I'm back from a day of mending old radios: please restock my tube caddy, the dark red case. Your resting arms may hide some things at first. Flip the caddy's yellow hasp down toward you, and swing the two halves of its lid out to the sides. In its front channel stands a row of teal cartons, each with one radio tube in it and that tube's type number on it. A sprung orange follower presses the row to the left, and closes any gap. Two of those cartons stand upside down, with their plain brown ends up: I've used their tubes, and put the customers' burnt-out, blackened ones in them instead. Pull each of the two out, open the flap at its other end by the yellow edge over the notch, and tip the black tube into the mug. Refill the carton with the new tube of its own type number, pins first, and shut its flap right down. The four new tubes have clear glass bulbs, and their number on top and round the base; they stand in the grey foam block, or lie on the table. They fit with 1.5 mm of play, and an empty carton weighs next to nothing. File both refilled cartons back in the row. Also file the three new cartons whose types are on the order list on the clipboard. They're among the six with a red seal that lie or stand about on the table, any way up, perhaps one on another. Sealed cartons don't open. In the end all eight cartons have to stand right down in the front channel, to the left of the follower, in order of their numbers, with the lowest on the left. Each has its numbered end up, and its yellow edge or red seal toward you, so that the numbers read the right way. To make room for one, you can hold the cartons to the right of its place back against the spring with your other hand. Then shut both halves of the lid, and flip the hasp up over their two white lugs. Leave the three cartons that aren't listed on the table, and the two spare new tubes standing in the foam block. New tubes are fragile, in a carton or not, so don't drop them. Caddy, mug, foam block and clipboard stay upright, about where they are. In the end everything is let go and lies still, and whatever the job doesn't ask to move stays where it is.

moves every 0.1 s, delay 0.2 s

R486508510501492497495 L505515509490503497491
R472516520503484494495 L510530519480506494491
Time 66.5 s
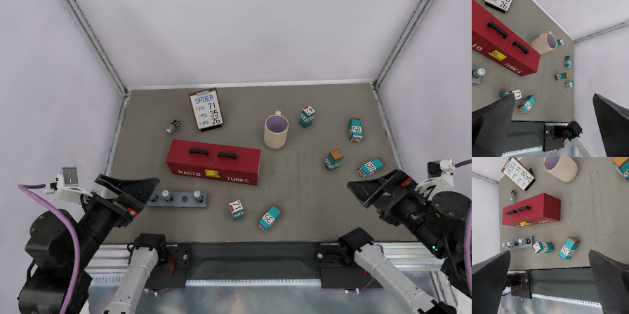C561 R568655314474541588575565492092 L444640307524525594560420505091

R455524532506475490489 L515547530469505493481
R444521539512468489492 L518557537463502493487
R437515544517464490488 L516559540462493496479
R433512547520462491493 L515559537463489498487
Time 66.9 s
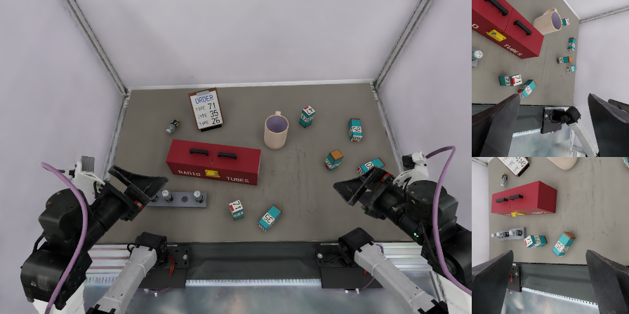C561 R561665320467547582581559499083 L448648312534541585558420516076

R433509549523463493488 L516557534466486502479
R433507549526463495492 L513557537467480505486
R433506549529462497488 L510559539469476510478
R432504548531462499493 L511559539470476512486
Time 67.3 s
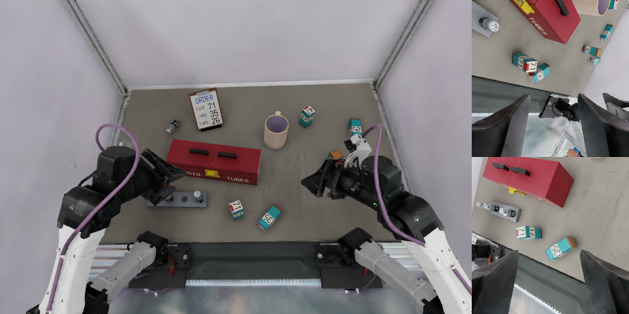C561 R542678332446549569582548530070 L455667324529573562557435550052

R432503547532462500488 L510557538474476515479
R432502547534463502492 L510554537478476517487
R431502545535462503488 L508545533484478517482
R431500543536463505493 L508535532489480516490
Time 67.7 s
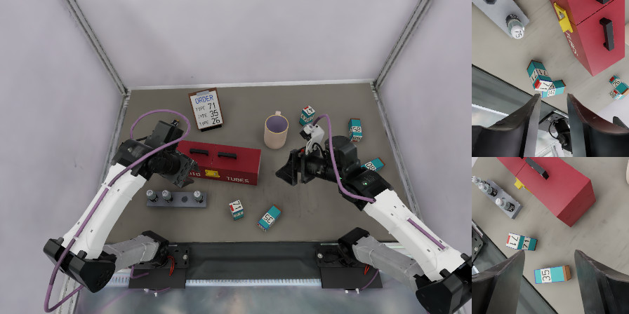C561 R523689346428545553569537562057 L461688337507594533551468580028

R431500543537463507488 L506524530493482515488
R431496543538464509492 L504519527495485514494
R438483541537468511491 L502516521496487514494
R445476535535472512500 L499514516496489513500
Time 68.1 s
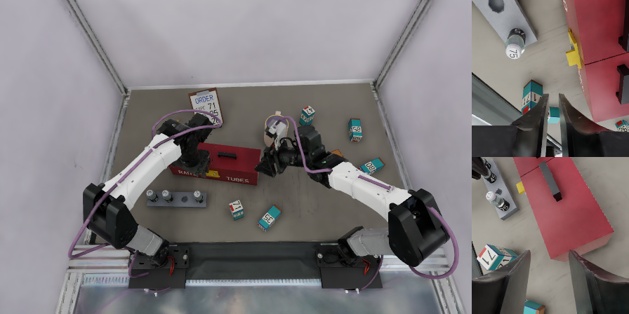C561 R504703358415540534545524586043 L466703346487598515541491591011

R462468522528480511500 L497510511496491513493
R476467511521486509500 L496507508497492512495
R486469504515491507500 L494501503498495510500
R489472502511494506500 L493496498499497507500
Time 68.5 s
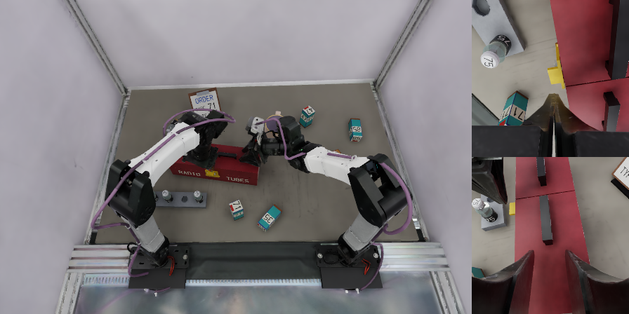C561 R491706367407530521523506597037 L469711353476597508532500595000

R491474502509496505500 L491491495499498506500
R491476502508496505500 L491490495500499505500
R492479502507497505500 L492490495500499504500
R495484501505498503500 L492491495500499504500
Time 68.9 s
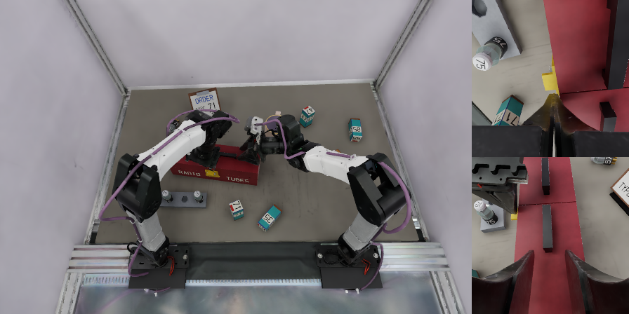C561 R489703367405526518519501598037 L469713355472596506529502596000

R498491500 L493491496500500504500
R500495500 L495492497
R501497500 L497494498
R502499499 L498497498
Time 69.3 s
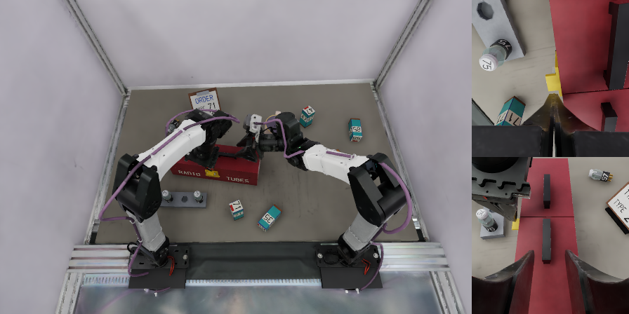C561 R487699368404522517517496599037 L468711354469595506529503596000

R502499499 L499498499
hold
hold
R501503500
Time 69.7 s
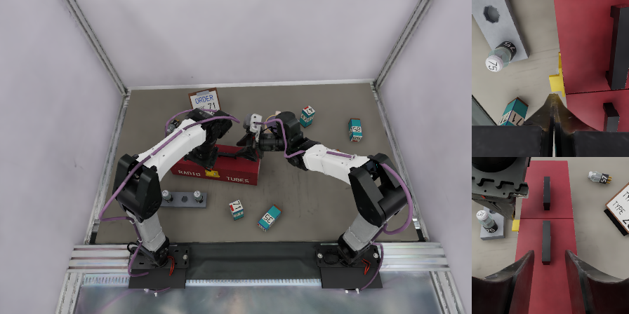C561 R487698368404521517517495599037 L467711354468594505529504596000

R501504500
R501504500
R501503500
R501503500
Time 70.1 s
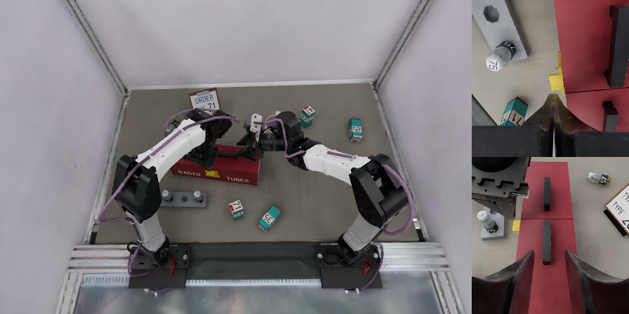C561 R487698368404521517517496599037 L467710354468595506529504596000

R501502501
R500502501
L501507500
L501512500
L500517500
L499520499
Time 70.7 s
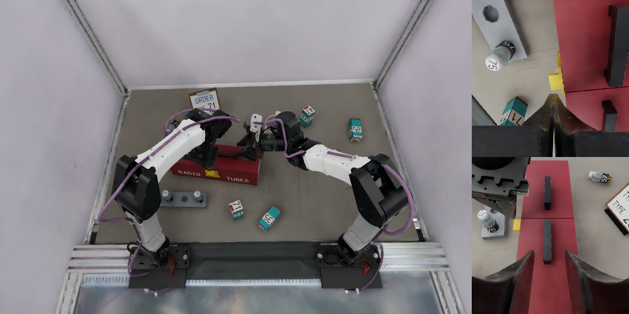C561 R487698367404522517517496599037 L468710354468595506529503596000

L500515500
L501510500
L501506501
L500505499
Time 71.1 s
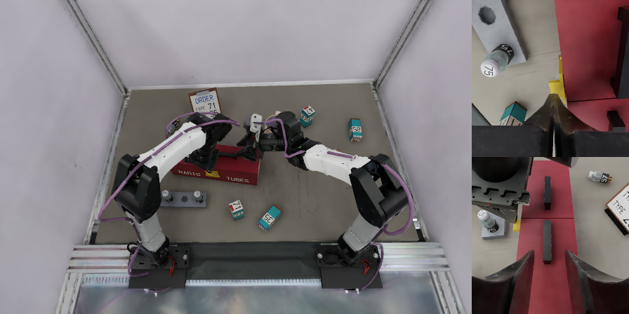C561 R487698367404522517517496599037 L467714353468595506529503596000

L499510498
L499514498
L498516495
L499515495
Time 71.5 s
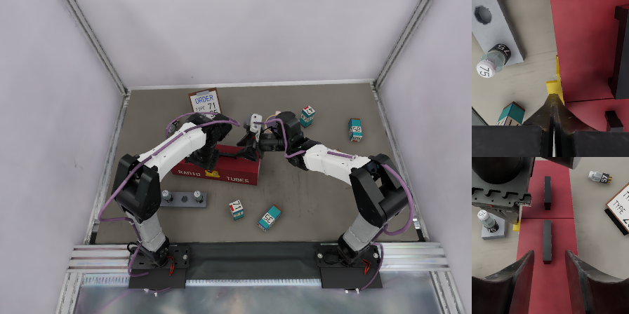C561 R487698367404522517517496599037 L468715354469595507529503596000

L499515491
L499518488499501501500
L498522486499502501500
L498523487
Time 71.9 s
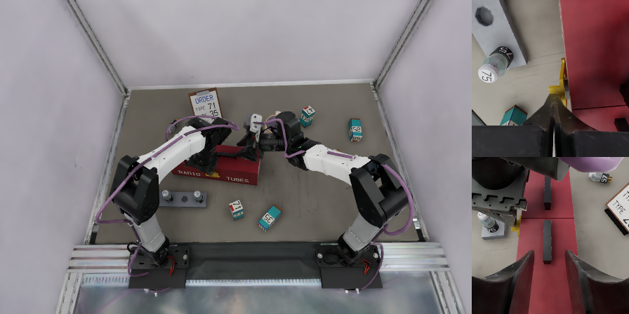C561 R487698367404522517517496599037 L467717352469595507529502596000

L498521488501502500500
L500516489502502499500
L502510494503502498500
L502505498
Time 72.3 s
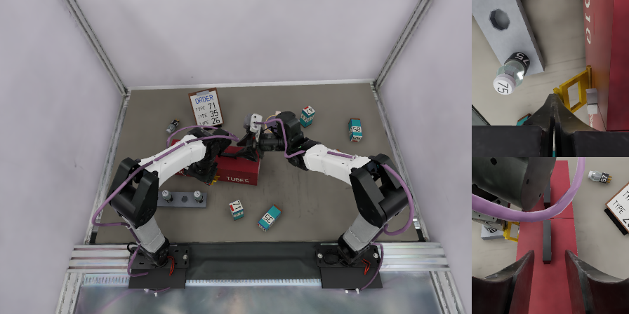C561 R487698368404522517517496599037 L465723345467594505532506595000

L501493496
L499483490501502500500
L494467496499499496514
L489455505498496494508
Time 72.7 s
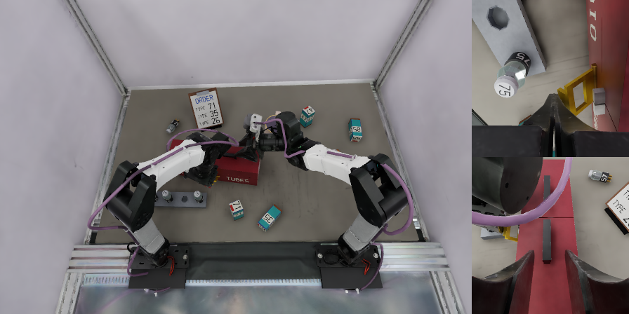C561 R487698368404522517517496599037 L466724344469595508534503594000

R492502502 L483446524496492487514
R484504504499501500500 L479444537494490482505
R478505504 L474459546492491475519
R475502503 L475475550491494470514
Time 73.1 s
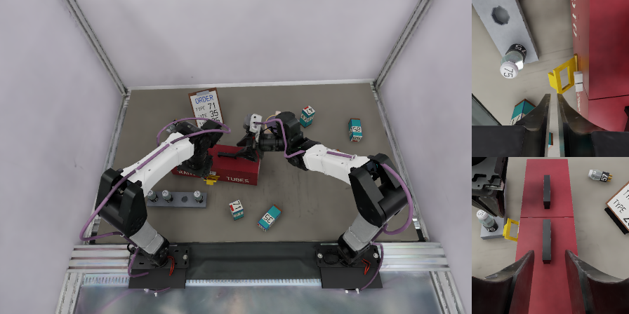C561 R487699368404523517517496598037 L463710350477597510527496596011

R477498503 L482500544491500470518
R479495505502500503500 L490511539494504470509
R485494504502500503500 L504509523498507477507
R491492503502500503500 L511502516501507484500
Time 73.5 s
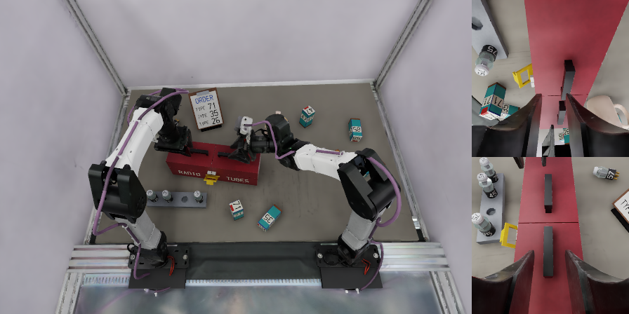C561 R481703368405524517517497599037 L450701367499600505510495599032

R495492502 L514497511503507490500
R496491501 L511497508502505493500
R496491500 L508499507501504495500
R496492500 L507500507501503496500
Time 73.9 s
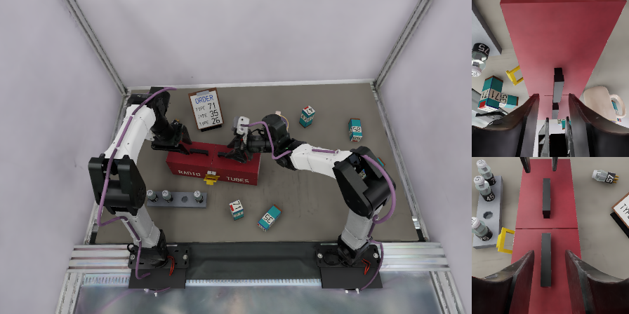C561 R479703369404524517517496599037 L449702370511599504512495599035

R497493500 L506501506501502497500
R497494500 L504502504
R498496500 L502501502
R499497500
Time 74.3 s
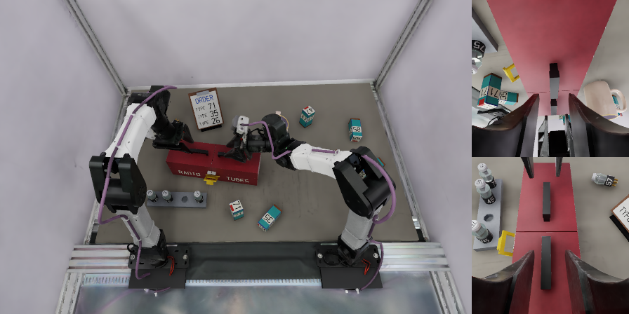C561 R478702369404522517517496599037 L451702371515599504515494599035

hold
hold
hold
hold
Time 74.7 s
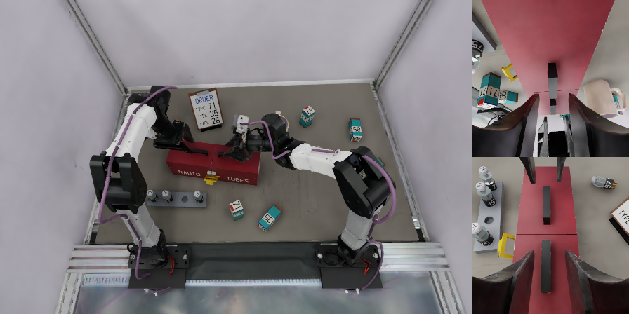C561 R477701369404521517517496599037 L451702371516599504515493599035

R495507500 L503508500
R489514500 L506516499
R483521500 L509524498
R481527500499501500500 L509530495498499500500
R487520502 L506523496
R494509504 L502514499
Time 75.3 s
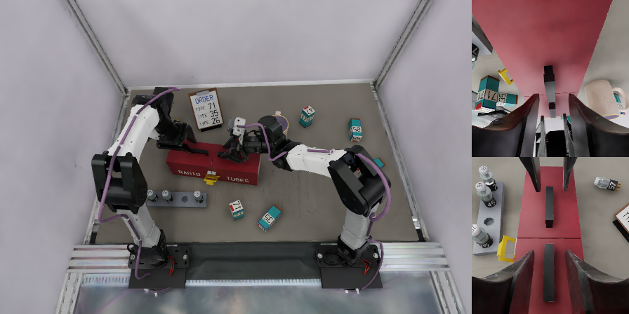C561 R474705368404522516516496599037 L453705372516599505517492598035

R498500504 L500508500499497500500
R500498504 L499508497498497500500
R500500503 L499508495497497500500
R500501502 L499508495496497500500
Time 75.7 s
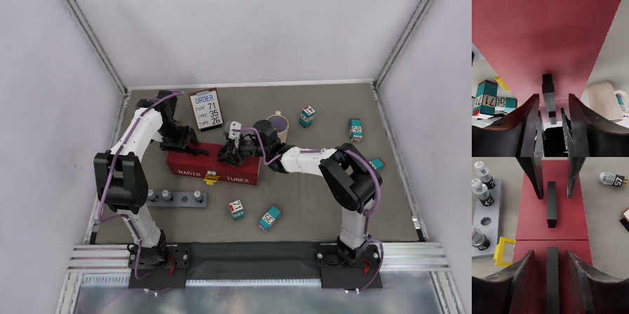C561 R472708368404522517516497599037 L455708372516598506518491598035

R501501502500500500471 L499506495496497500472
R501502501499500499471 L499504496498498500472
R501502501499500499481 L499503497498499500480
R501502500
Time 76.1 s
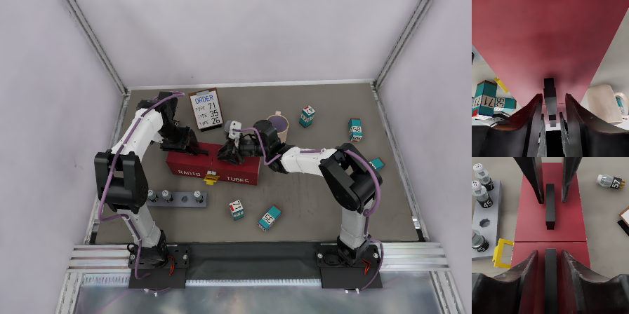C561 R471708369404521518517496598020 L455710371516599505516493598020

R501502500
R501502500
R501502500499500499504 L500502499500500500504
R500502500
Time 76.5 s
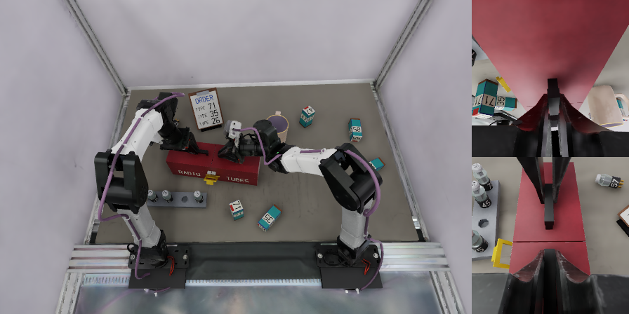C561 R472708369404521518517496598012 L455710371516599504516494599013

R506493499 L494494500
R511484498 L487486502500499500500
R518474496 L479477503500498500500
R524464493 L472469505
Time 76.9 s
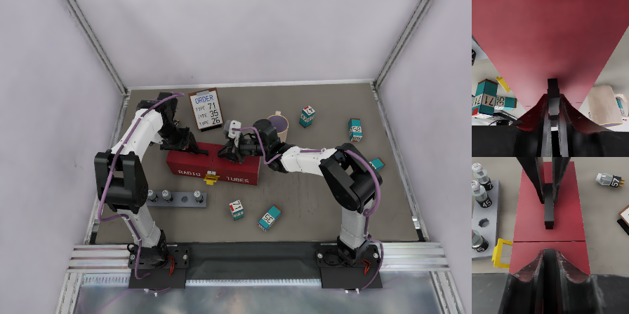C561 R471708369404522518517497598012 L455710371516599504515494599013

R536455491 L461463507500497502500
R543453490 L452461508501497504500
R549459489 L446466509500497505500
R553466488 L443473509500497505500
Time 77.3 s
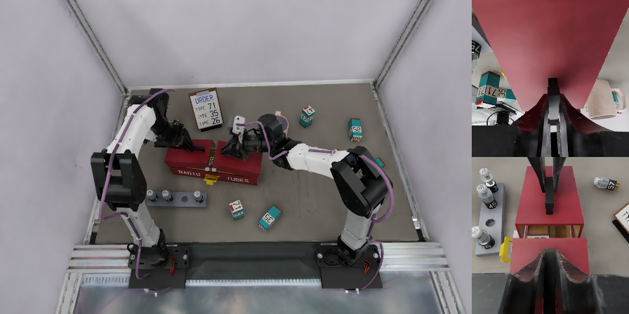C561 R476700368404522517516497599012 L450704372521598502514496599012

R556474487 L440482510500498506500
R558481486 L438488511500498507500
R559490486 L436497512500498508500
R560497485 L435504512500499509500
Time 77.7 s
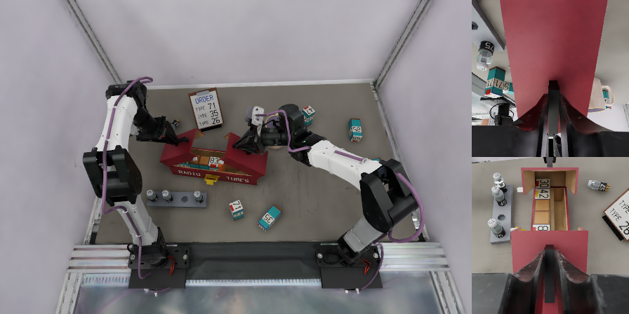C561 R490688366404521516516497599012 L437697374523597499511498599013

R560506485 L437512512500500510500
R560512484 L438518512500500511500
R557520485 L451516510501501511500
R553525484 L464513508501501511500
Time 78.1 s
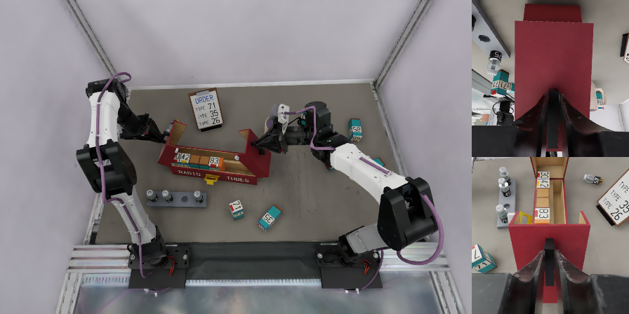C561 R506684364403519516516497599012 L424697376525597497509501600013

R537523487 L475509507502502511500
R522520489499500497500 L480507506501502511500
R510516491499500497500 L480507506501501510500
R507515492498501497500 L480506506501501510500
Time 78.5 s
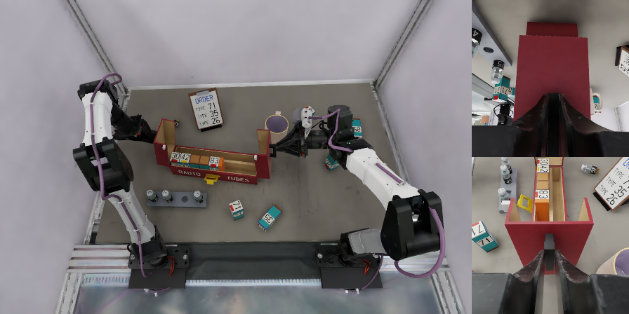C561 R520686362403518516516496599012 L418699377524597497508501600013

R507515493498501497500 L481506506501501510500
R507515493498501497500 L484505505501500508500
R506514493498501497500 L488503505502499506500
R504513493497501498500 L490502504502499505500
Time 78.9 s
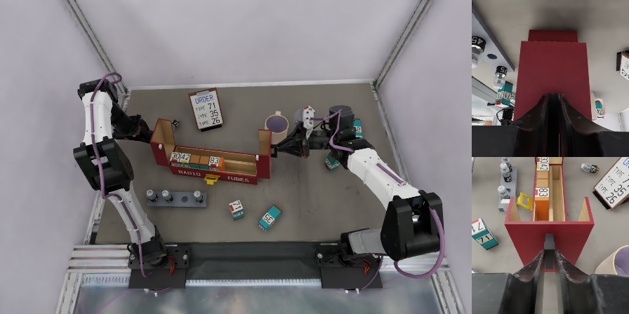C561 R521687362403519517516495599012 L416700377520598496510502599012

R501512494497500498500 L491502504502499504500
R499510495496500498500 L493501504502498503500
R498509496496500499500 L496500503
R499509496495500499500 L498499503
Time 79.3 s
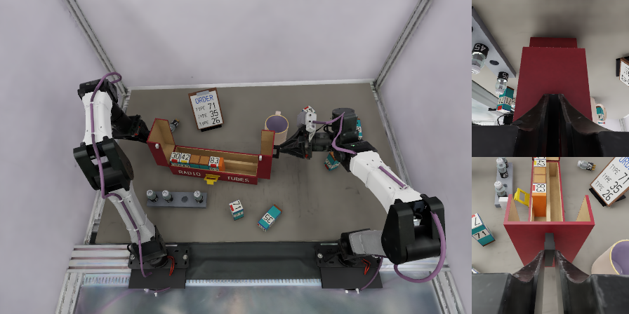C561 R523688362404519519517492598013 L414701377516599496511502599012

R499508496495500499500 L499498503
R498508496495500499500 L500498502
R498508496495500499500 L500498502
R498508496495500499500 L501498502
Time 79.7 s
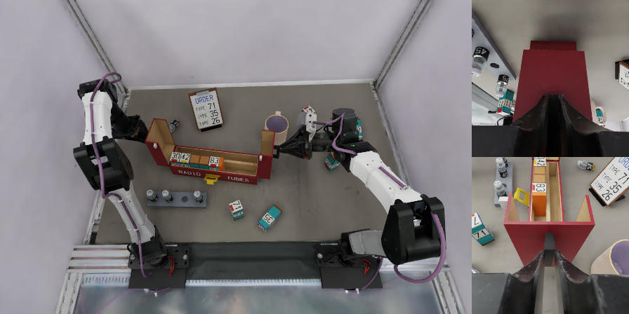C561 R523688362404519519517492598013 L414702378515599496511502599012

R499508497495500499500 L501497502
R499508497495500499500 L502497502
R499508497495500499500 L502497501
R498508497495500499500 L503497501
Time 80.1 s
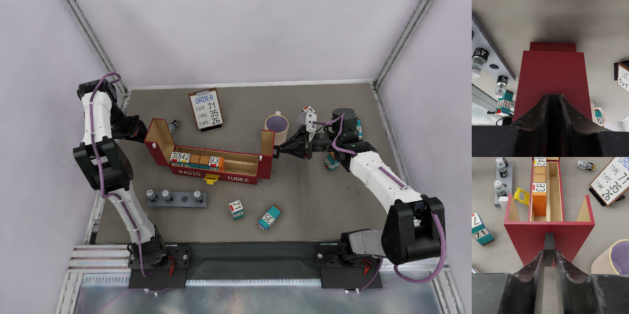C561 R523688362404519519517492598013 L413702378514599497510502599012

R498508497495500499500 L502497501
R498508497495500499524 L503497501501500499524
R499508497495500499524 L503497501501500499524
R498504498496499500519 L504496499500502498519
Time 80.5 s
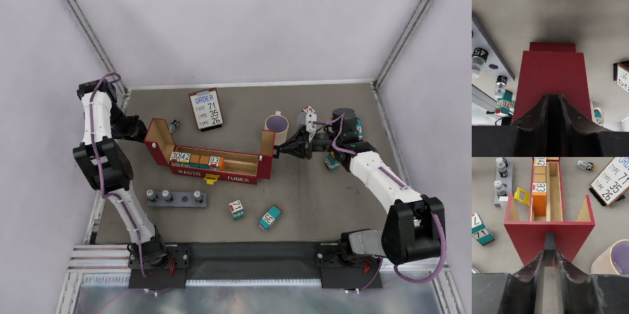C561 R523688362404520519518493598014 L413702378514599497509502600014

R496488504504499502500 L510495490496504497500
R496481507508499503500 L513495485494505496500
R496481507508499504500 L512495484494505496500
R497482508508499503500 L510496485494504497500
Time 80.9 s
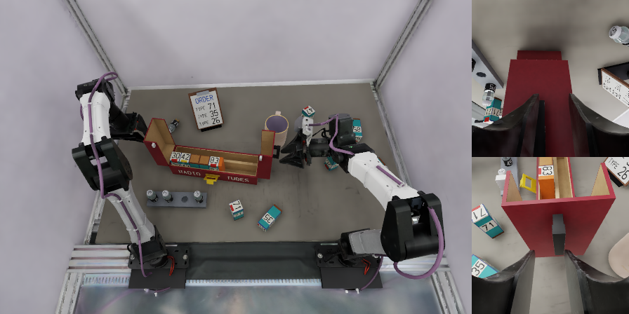C561 R523695359405526517519503598035 L410703382511599504505496600035

R498483506506499503500 L508496487495504497500
R499486503504499503500 L507496490497503498500
R510481499503506498500 L495489496503502504500
R521477495502513493500 L483481501509500511500
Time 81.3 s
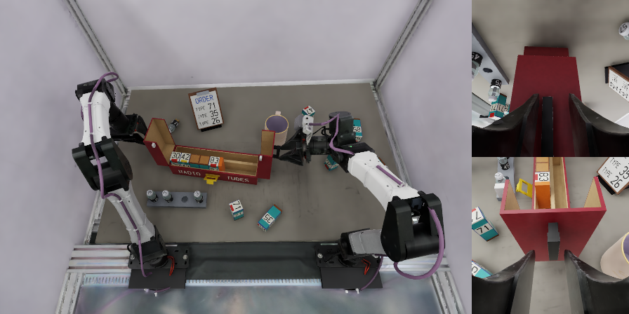C561 R523692361405523518518497598035 L411702379513599500507500600035

R522469495502518484500 L478466503515500518500
R519468498501521476500 L476452505520500524500
R503478504499519467500 L481444506523502529500
R490494504496516460500 L486441508523503531500
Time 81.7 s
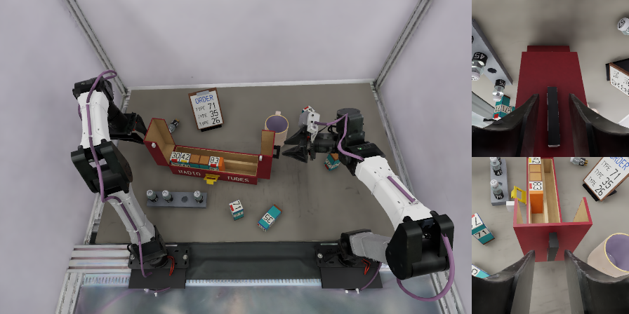C561 R525680360407525528526487596035 L410696378507600505509495599035

R481514506495512456465 L500451509523506533500
R481528511496511454465 L509461508523508534500
R485540513498510455478 L517477507522509533464
R486542513501508456500 L521487506521509532464
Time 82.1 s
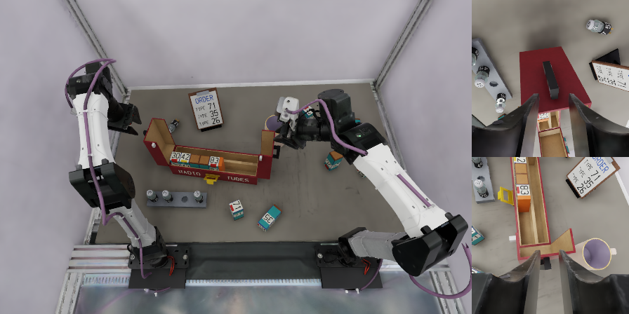C561 R515667360419546536527475593011 L412680376483595526520478595035

R498547510502507462500 L519499511520508529477
R508550509503507466500 L519507515518507527500
R519553507503507471500 L506519518514502522500
R521553507503507475500 L496527520510498518500
